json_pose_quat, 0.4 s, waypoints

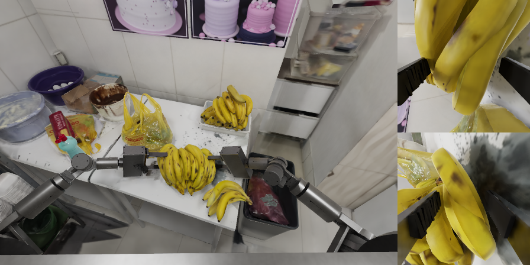R 551 -70 44, 36 79 -50, -21 -45 -87, 54. L 529 156 91, 22 -94 -27, -6 26 -96, 85. Base. Camera 61 -1 807, 66 0 -75, -1 -100 0
{"right": {"position": [0.551, -0.070, 0.044], "rotation": [0.490, -0.846, 0.182, -0.105], "gripper": 0.054}, "left": {"position": [0.529, 0.156, 0.091], "rotation": [0.069, -0.091, 0.792, -0.600], "gripper": 0.085}, "base": [0.000, 0.000, 0.000]}

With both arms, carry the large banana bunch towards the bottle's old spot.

{"right": {"rotation": [0.490, -0.846, 0.183, -0.104], "gripper": 0.046}, "left": {"rotation": [0.069, -0.091, 0.791, -0.601], "gripper": 0.076}, "base": [0.000, 0.000, 0.001]}
